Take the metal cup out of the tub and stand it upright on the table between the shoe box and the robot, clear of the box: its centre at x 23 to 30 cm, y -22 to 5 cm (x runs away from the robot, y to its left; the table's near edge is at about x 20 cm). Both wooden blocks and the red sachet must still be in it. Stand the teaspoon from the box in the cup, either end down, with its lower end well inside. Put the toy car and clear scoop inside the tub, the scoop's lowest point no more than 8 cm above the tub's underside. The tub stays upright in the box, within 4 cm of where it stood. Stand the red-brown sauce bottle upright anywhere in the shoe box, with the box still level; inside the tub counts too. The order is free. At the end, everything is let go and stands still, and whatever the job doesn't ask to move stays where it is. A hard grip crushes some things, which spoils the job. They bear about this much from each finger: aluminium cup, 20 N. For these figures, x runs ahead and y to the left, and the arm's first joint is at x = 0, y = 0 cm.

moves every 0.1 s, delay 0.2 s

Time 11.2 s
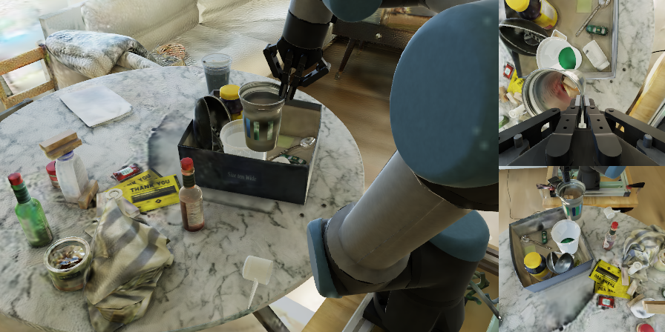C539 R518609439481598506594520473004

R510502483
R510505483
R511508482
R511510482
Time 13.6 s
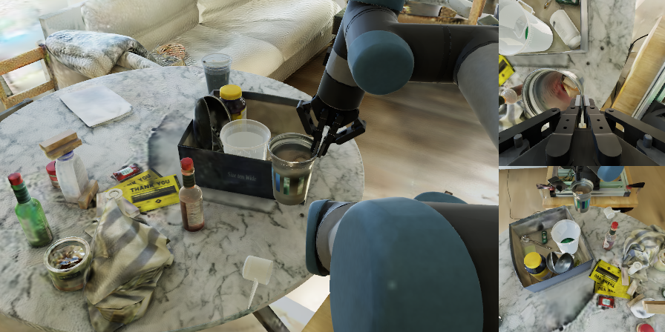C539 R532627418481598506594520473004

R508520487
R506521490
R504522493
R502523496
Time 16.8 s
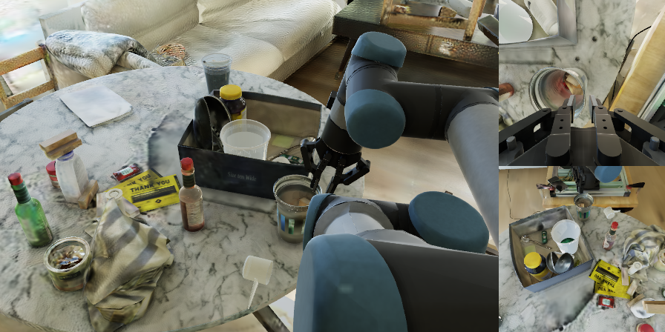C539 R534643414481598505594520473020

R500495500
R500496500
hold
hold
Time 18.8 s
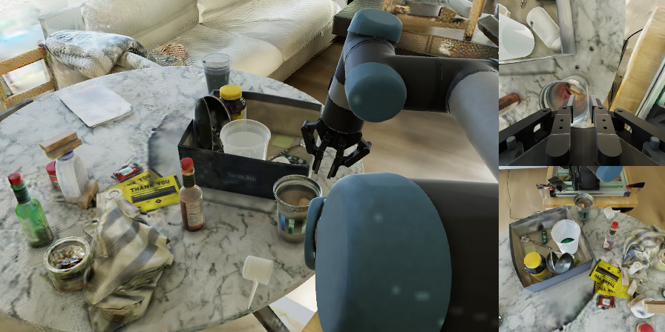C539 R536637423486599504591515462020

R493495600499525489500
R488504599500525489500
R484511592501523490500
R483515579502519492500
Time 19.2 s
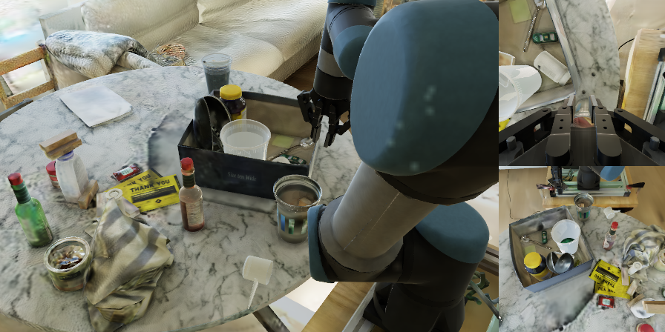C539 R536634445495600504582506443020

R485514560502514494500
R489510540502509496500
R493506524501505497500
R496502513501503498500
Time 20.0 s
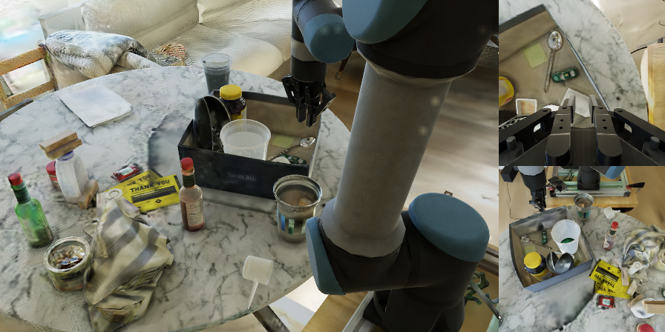C539 R531638465504600505571501430020

hold
hold
hold
R500505506500501500500
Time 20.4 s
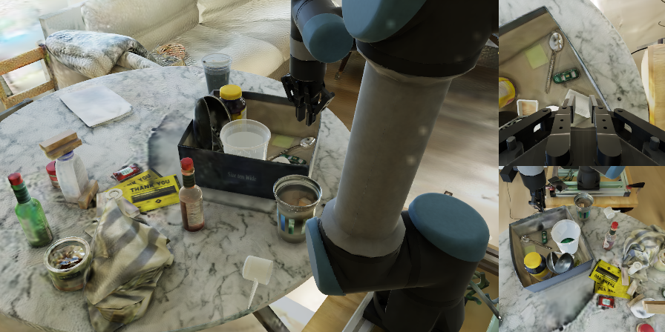C539 R531638466504600506571501429020

R500521523501505498500
R499544545502511496500
R497568564503516494500
R496588573504520493500
R495595570505520493500
R496584555504517494500
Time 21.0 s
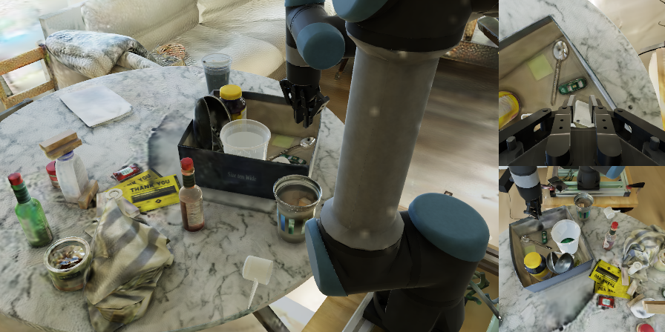C539 R530649477508599507564500423020

R497561536503512496500
R498538521502507498500
R499521510501504499500
R500510504
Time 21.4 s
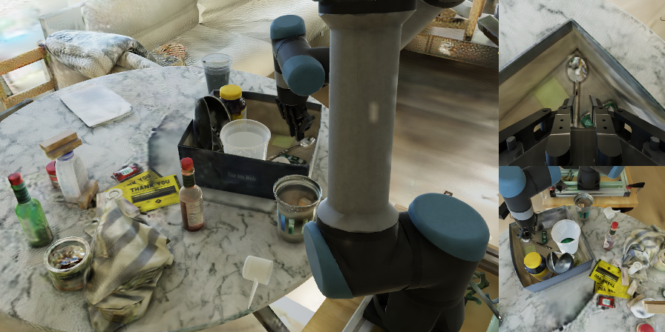C539 R529667490514599509553500415020

R500505501
R500502500
hold
hold
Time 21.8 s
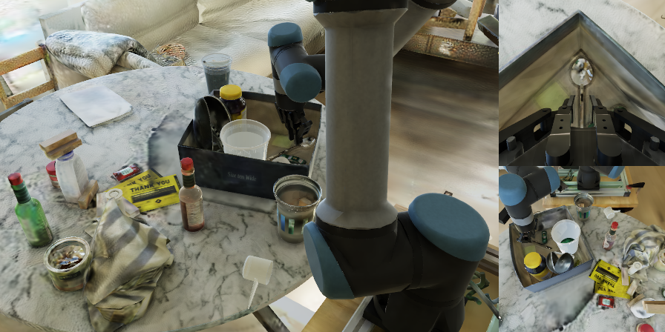C539 R529670491514599509552500414020

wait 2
R502504501502499496500
R503508502504499493500
R504511503505499491500
R503513502504499493500
R503514500503499495500
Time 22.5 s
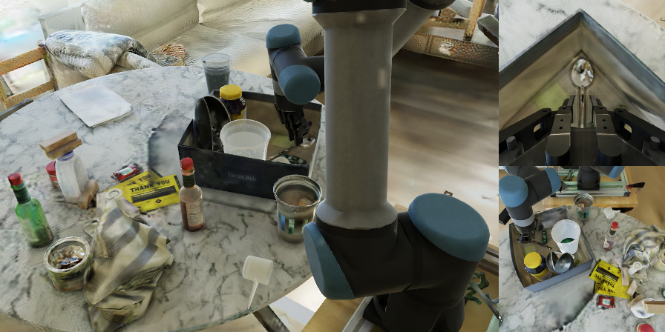C539 R529671492519598512552500415020

R502514499
R501512498
R501509498
R500506498
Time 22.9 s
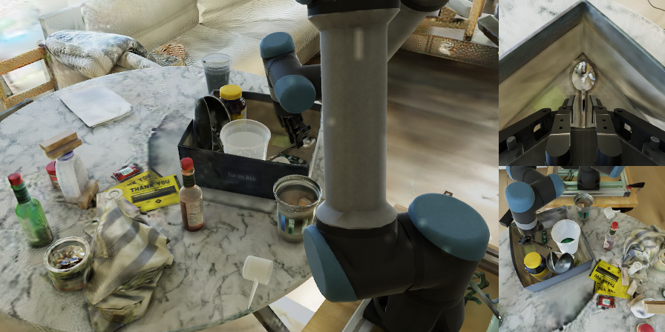C539 R530674492522597514553500415020

R500504498
R500502498
R500501498499500500480
R500501499499500500480
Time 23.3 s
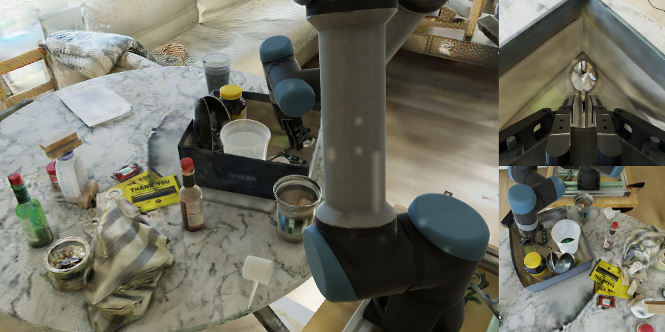C539 R530675492522597514553500415020

R500500499499500500480
R500500500
R500494500500500500491
R500488501500500500495
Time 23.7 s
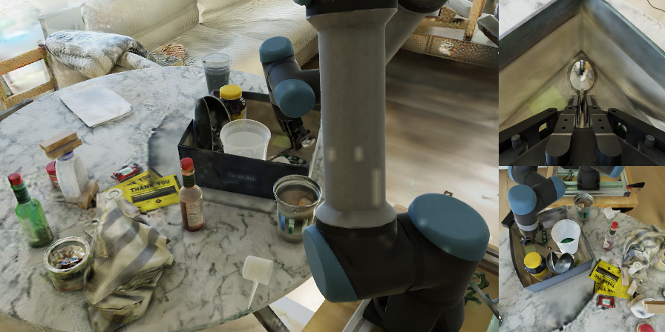C539 R530675491522597513553500415005

R500482501500500500495
R500476502501500500495
R500479502
R500484502
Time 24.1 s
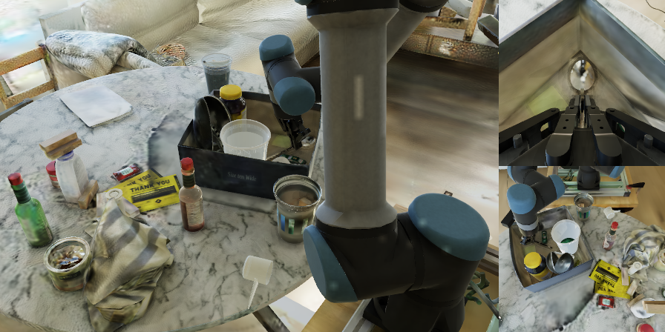C539 R530673491522597513553499415005

R500489503
R500492503
R500494503
R500495503
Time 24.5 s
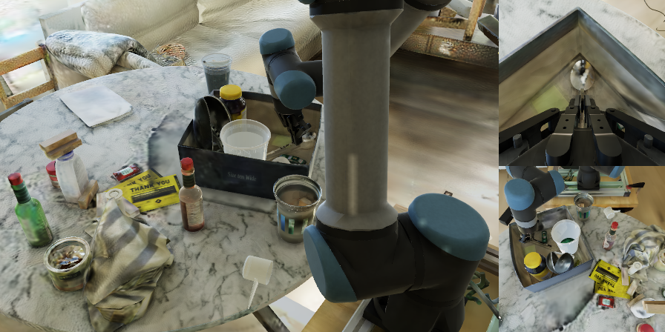C539 R530670491522597513553499415005

R500496503
R500497502
R500498501
hold
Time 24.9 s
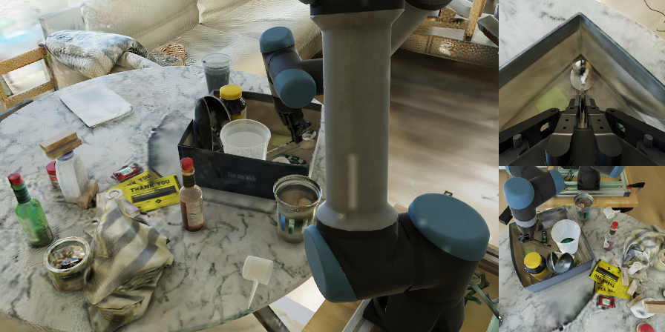C539 R530669491522597513553500415005

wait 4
R500500500
R499496500498502499495
R499490501497504498495
R498482502495506496495
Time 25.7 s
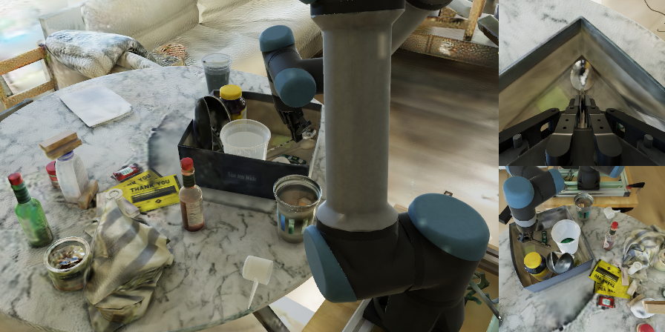C539 R530669492522597513553500415005

R497472502494508494495
R496462501493509492495
R496452499492511490495
R496442497492512488495
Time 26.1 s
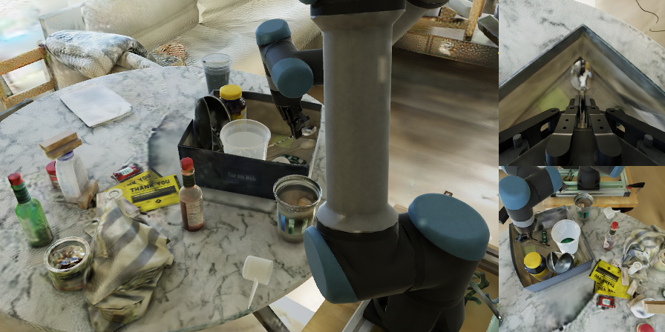C539 R529663492527596507547493412005

R497433494492512487495
R497424490492512485495
R498417486492512484495
R499412482493511483495
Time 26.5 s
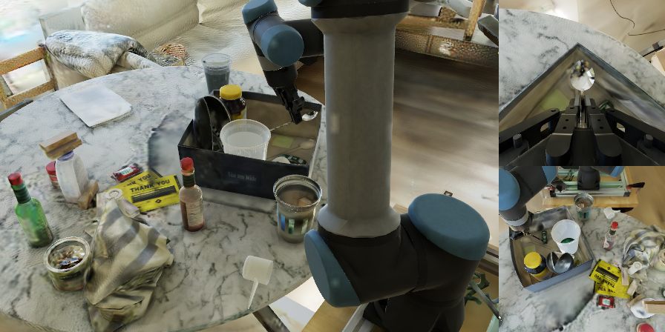C539 R529648491538593498537483409005

R501410479494511483495
R502410476495510483495
R503413475496508484495
R504418475497507485495
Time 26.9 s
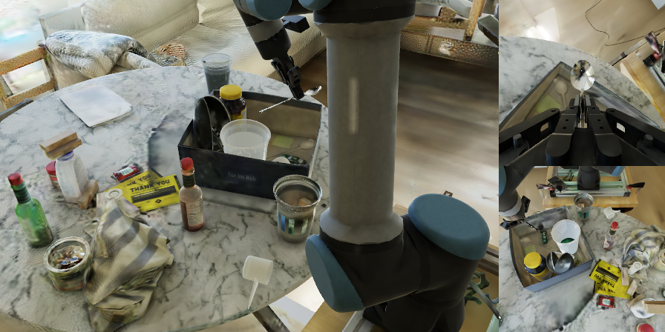C539 R529630487548587490527474407005

R504427477498505487495
R504440480498504489495
R503455485499503492495
R502471490499502495495
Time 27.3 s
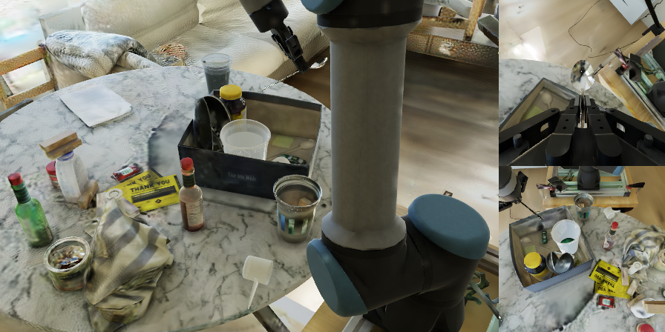C539 R530610481558580484518468407005

R501483494500501497495
R500491496
R500495498
R500497499
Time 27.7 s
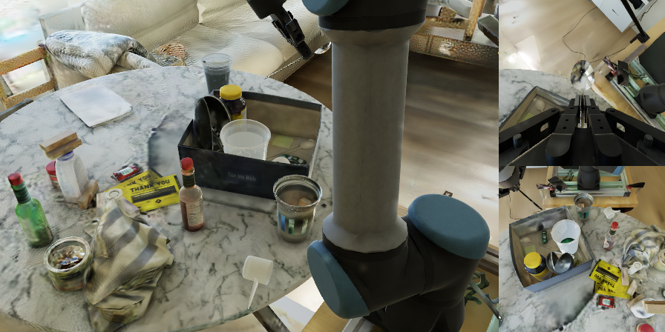C539 R530605479561578483516467407005

R500498499
R498500497
R495504490500501497495
R491510479500502494495
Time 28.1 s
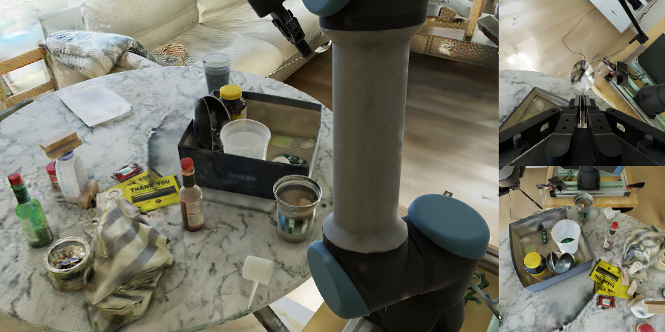C539 R530604479561578483516468407005

R486517465499503490495
R483524451500503485495
R481528438501503480495
R481531427502502476495
